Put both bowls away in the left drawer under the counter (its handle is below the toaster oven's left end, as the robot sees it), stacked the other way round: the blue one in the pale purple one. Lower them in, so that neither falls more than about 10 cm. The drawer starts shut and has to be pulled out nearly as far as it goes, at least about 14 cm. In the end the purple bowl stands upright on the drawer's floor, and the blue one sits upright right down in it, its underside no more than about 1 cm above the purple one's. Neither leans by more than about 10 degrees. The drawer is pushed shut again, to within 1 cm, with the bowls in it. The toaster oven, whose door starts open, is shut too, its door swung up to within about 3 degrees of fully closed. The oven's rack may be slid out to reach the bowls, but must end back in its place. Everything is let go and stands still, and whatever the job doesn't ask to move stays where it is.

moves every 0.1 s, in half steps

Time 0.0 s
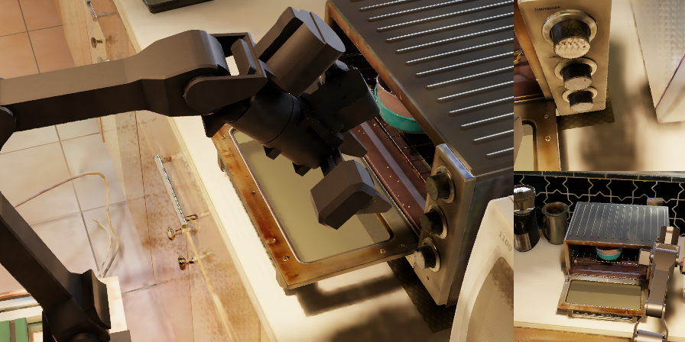C542 R532659424573567514519499402086

R500502504
R500508518497494501500
R499518540495486504500
R498524560493480505500
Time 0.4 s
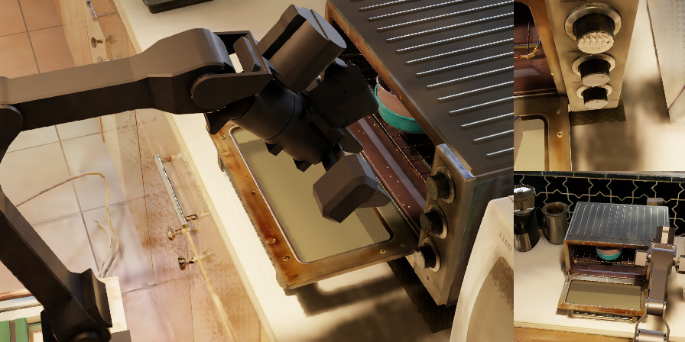C542 R532661428571568516524498403086

R492532579490474506500
R484538595488470505500
R475548609486464506500
R462552620482460504500
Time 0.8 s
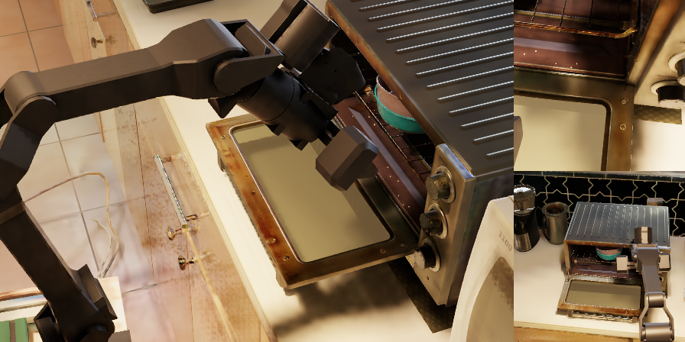C542 R529669446564573525544492410086

R447558628480456503500
R430562633480452503500
R413566631478450502500
R396566626478448500500
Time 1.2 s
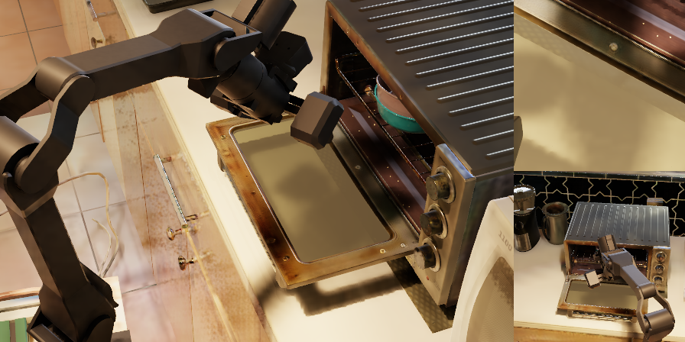C542 R512683475550579535574481436086

R382568617477448497500
R368570605476448494500
R359570593477448492500
R354566577478448491500
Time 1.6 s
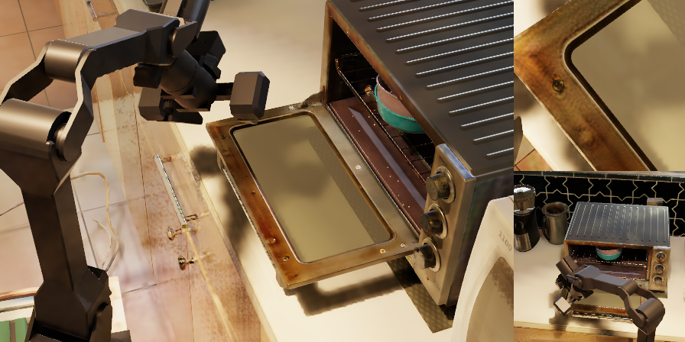C542 R486696496540583538591470471086

R354562559481448490500
R354560541481450488500
R361556529484454487500
R374550515486458488500
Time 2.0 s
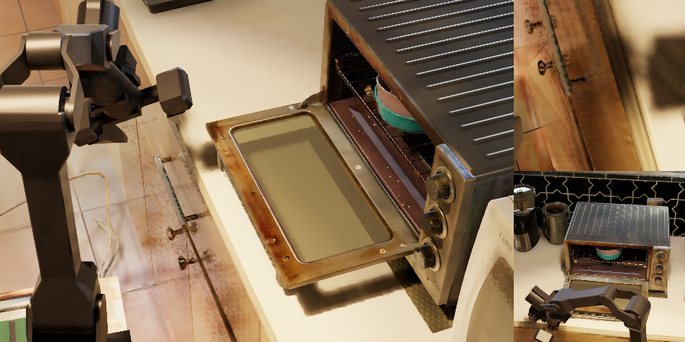C542 R457708504533585540592462507086

R389544505489464490500
R406538498491468491500
R423530496493474492500
R446520496495482493500
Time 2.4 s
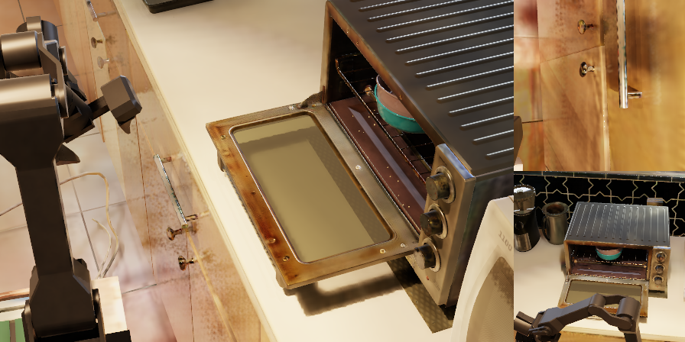C542 R440715503529586542586457529086

R468512497498490495500
R489504499
hold
hold
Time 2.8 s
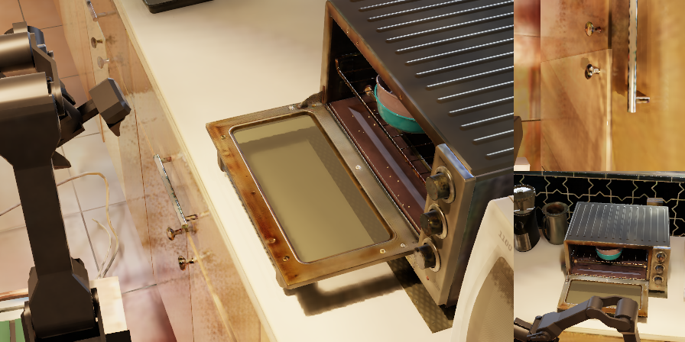C542 R437716503529586542584456532086

hold
hold
R503506504
R506522514
R514548525502500496500
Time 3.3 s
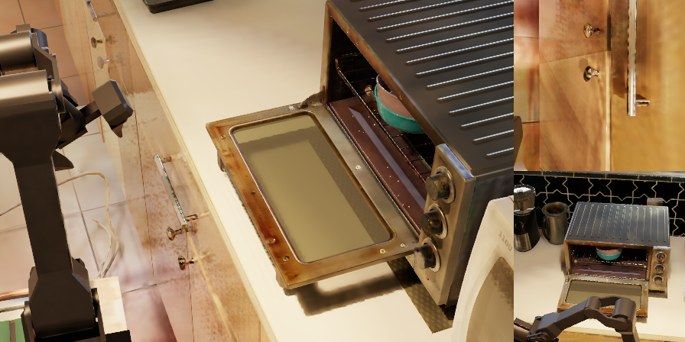C542 R438719505529585543584455531086

R523570534503500495500
R531584536503498495500
R540596532504498493500
R544602528505500491500
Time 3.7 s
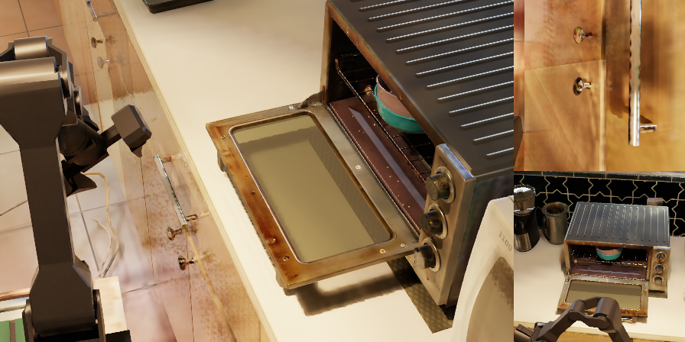C542 R444736512532583545582451531086

R546602520505500491500
R547594509505500491500
R543586500504500493500
R537572494504500493500
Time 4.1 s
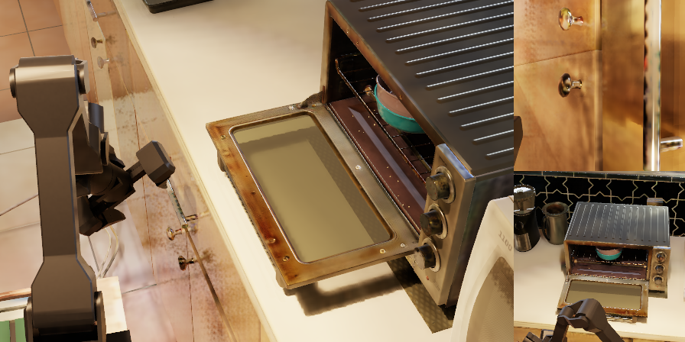C542 R453755513537580548579446529086

R529554493503500495500
R518530496
R508512497
hold
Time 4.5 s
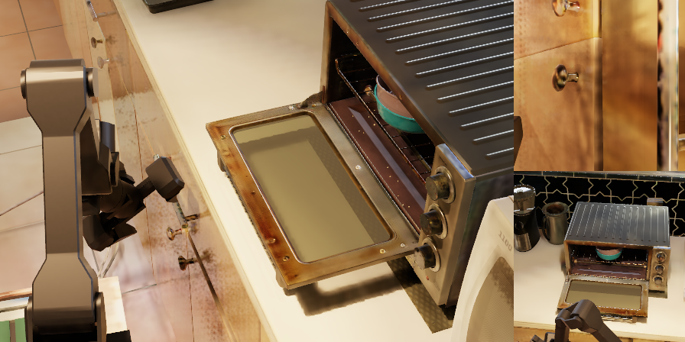C542 R457760512539579549578444528086

hold
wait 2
R504510505
R510520512
R509518509
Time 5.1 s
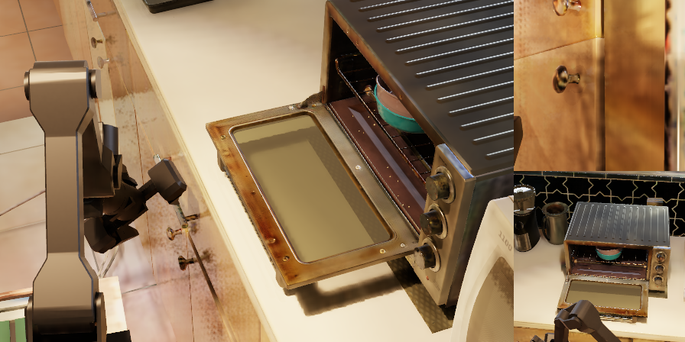C542 R457762513538579548578444529086

R509514509
R510520512
R508516511
R511516510
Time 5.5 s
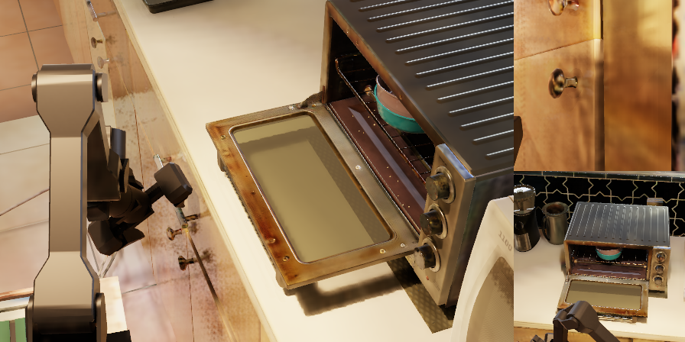C542 R459766515538579548578444528086

R510520512
R509516509
R502512505
R498514504
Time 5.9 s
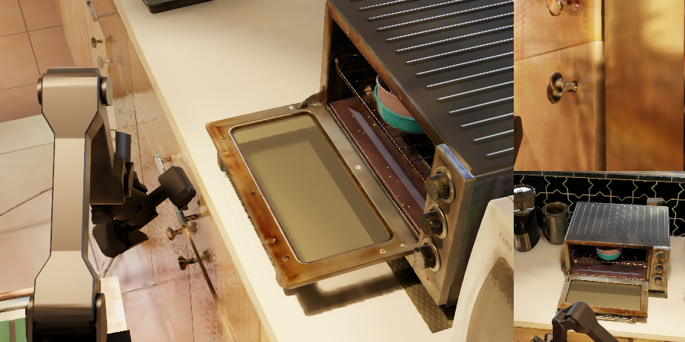C542 R461769516538579548578445529086

R485512499496502500500
R477506492493502501500
R480500494
R479500493495502504500
